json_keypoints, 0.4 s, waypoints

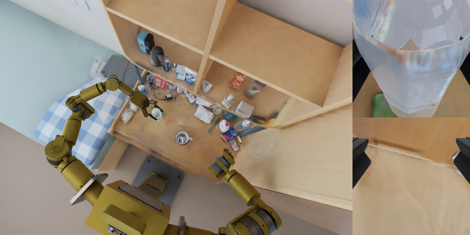R 384 -330 232, 5 -18 -98, 96 27 0, 67. L 473 174 145, -8 -78 -61, -99 10 1, 57. Camera 255 -60 1500, 19 9 -98, 45 -89 1
{"right": {"points": [378.5, -308.9, 350.2, 342.4, -341.9, 232.3, 426.1, -318.0, 232.1]}, "left": {"points": [482.8, 267.7, 218.6, 434.2, 177.5, 145.0, 511.2, 169.6, 144.6]}}

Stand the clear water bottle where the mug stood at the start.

{"right": {"points": [379.4, -308.8, 350.3, 341.5, -342.2, 232.7, 426.9, -317.6, 231.8]}, "left": {"points": [509.2, 197.1, 208.3, 473.2, 102.3, 134.8, 544.7, 102.2, 134.8]}}
